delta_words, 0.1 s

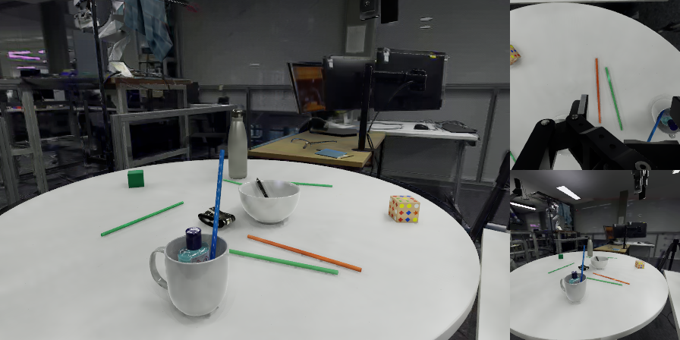R 160 -89 438, 11 99 4, -59 10 -80, 81. Camera 319, 0 25 97, 100 -1 0

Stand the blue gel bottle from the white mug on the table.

R left 43 down 13 near 5 cw 7 tipleft 1 close 1
